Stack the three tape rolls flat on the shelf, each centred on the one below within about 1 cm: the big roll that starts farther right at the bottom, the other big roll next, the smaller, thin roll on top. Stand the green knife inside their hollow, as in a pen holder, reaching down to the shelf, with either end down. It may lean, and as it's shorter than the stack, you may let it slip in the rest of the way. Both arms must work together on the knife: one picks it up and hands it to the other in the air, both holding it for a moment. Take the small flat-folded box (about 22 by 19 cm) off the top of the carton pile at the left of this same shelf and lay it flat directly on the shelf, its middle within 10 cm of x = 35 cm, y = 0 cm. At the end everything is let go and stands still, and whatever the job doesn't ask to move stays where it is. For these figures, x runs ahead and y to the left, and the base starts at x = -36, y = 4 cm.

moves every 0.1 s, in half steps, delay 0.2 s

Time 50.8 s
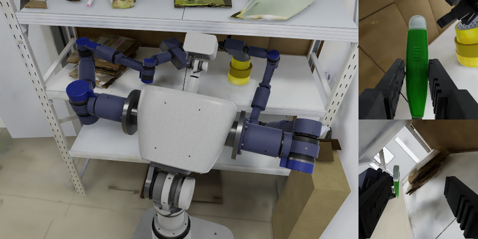C543 R539685585408499539527570566043e583735491 L515687580566520572561542433019e390678566

hold
hold
hold
hold
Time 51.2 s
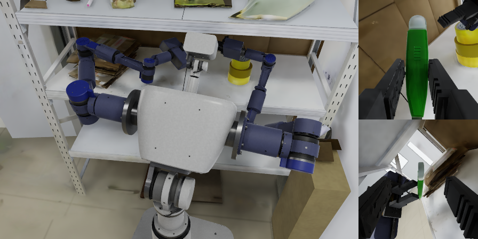C543 R536682582407491536517576563043e579737489 L515687580566520572561542433019e390678566

R489500506
R478500509
R476500510
R476498510
R476498510
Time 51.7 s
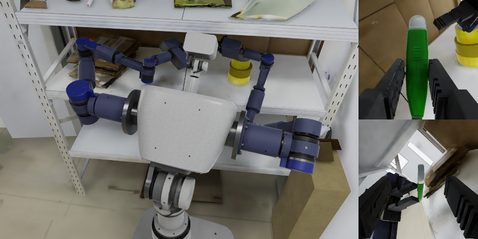C543 R533682583407491536517576563043e578736489 L515687580566520572561542433019e390678566

R477498507
R475498508
R474498511
R478500509e503500501
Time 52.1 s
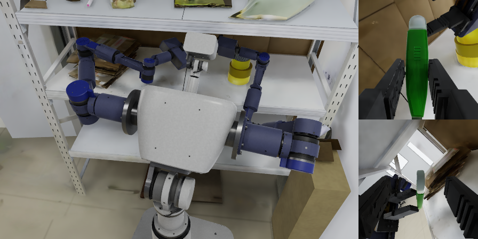C543 R528682585407491536517576563043e576735489 L515687580566520572561542433019e390678566

R489500504500500500460e508504499
R496500499502500499460
R500500500500500500470
R500500500500500500486
